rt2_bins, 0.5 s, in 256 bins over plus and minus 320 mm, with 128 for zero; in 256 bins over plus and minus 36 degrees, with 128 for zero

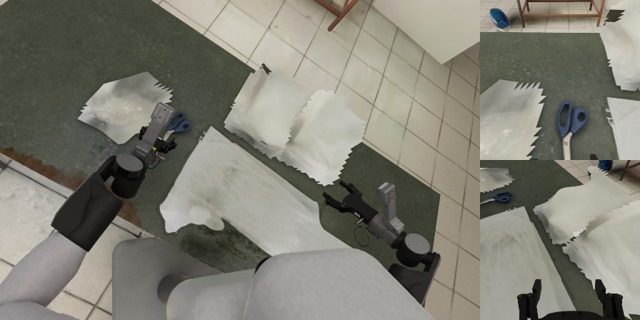R 267 -416 209, 75 34 -57, 42 -91 1, 70. L 484 89 96, 64 -38 -66, -51 -86 1, 69. Camera 134 198 959, 28 -37 -89, -12 -93 35

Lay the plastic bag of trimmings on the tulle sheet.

0 128 128 128 128 128 128 0 156 164 139 158 179 146 0
